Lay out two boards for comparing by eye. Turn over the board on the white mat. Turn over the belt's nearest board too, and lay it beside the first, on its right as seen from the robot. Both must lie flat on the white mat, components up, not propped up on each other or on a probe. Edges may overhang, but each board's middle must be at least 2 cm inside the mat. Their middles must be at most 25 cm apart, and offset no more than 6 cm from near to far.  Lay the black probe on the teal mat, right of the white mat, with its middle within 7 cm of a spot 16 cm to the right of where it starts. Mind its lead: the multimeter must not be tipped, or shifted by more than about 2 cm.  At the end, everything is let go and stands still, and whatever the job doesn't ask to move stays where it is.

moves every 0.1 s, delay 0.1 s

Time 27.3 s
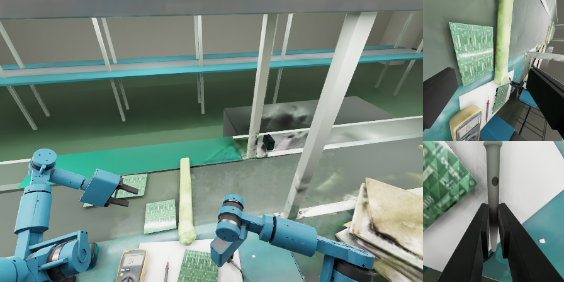C535 R512690334500600499570501571009e580626303 L420661377577562514561421511072e393632301 E500536

hold
R505495500499503500492
R510489501500505500492
R524488504500511500492
R536490505500516500492e532501504
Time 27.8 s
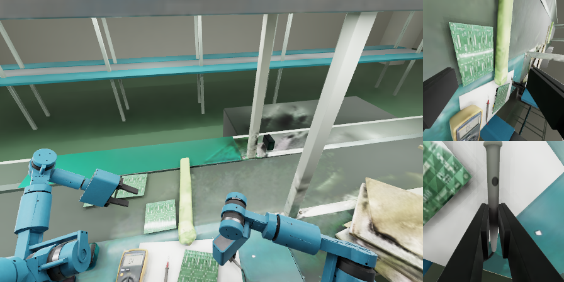C535 R516688334500600499575500566009e583626303 L420661377577562514561421511072e393632301 E500536

R547494507500521500492e540505499
R553497508500524500492
R553501507499524500492
R551504506499523500492
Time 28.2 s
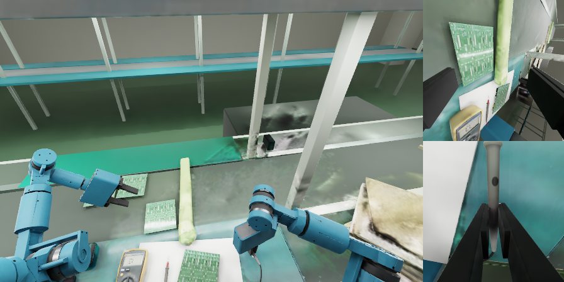C535 R535685338500600500592500539009e597629302 L420661377577562514561421511072e393632301 E500536

R539512505500517500492
R528520503500512500492
R515519500499507500492
R506515499
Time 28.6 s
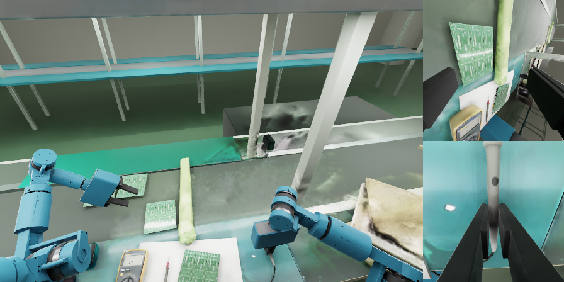C535 R550690340500600500599500517009e608633297 L420661377577562514561421511072e393632301 E500536

R501507499500500500514e499504495
Re498503497
R498500499500500500515
R499499499500500500507
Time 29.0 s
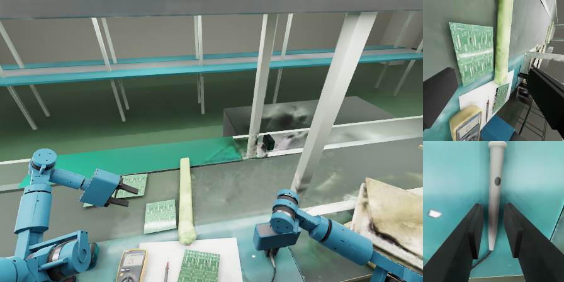C535 R551693340500600500599500515024e609634295 L420661377577562514561421511072e393632301 E500536

hold
hold
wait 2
R500492500500500500505
R500484501500500500505
